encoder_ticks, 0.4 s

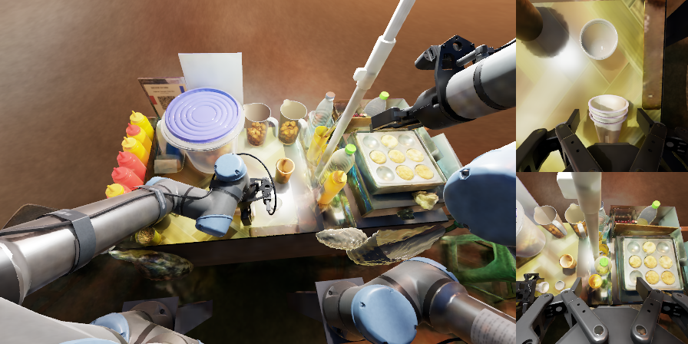R joints -72 -55 -113 -77 81 15, 377 -361 400, 45 -2 -89, 0 -100 2, 88. L joints -112 -100 -131 -36 82 67, 339 -20 25, 0 -15 -99, -100 0 0, 88. Camera 73 -6 752, 50 -8 -86, -9 -100 3
1231,1425,762,1176,2969,2220,88,773,914,560,1634,2983,2808,88

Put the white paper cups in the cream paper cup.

1231,1425,762,1176,2969,2220,88,709,881,624,1563,3075,2746,88
